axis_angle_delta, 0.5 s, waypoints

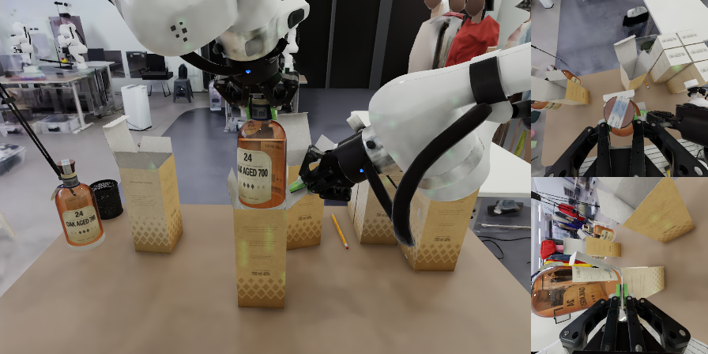R 438 -51 268, 33 72 -61, 2 -65 -76, 3. L 449 23 418, 63 -7 -77, -8 -100 2, 34. Camera -159 -14 580, 90 4 -43, 5 -100 0

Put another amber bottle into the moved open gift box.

right position: 0.0 0.0 0.0; rotation: 0.44 0.61 0.66 0.1; gripper: 0.0
left position: -2.0 -0.1 -7.0; rotation: 0.24 -0.87 0.43 0.5; gripper: 0.0
